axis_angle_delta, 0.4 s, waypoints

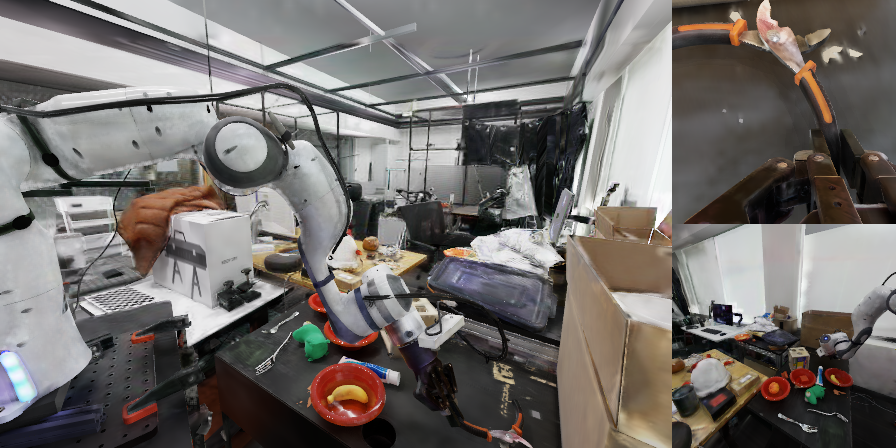R 649 -326 50, 8 -68 -72, -99 -13 2, 15. Camera 179 -564 558, 56 80 -20, 82 -57 0

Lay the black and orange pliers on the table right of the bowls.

position: 1.3 -0.3 -2.3; rotation: -0.02 -0.58 0.81 2.2; gripper: 0.0
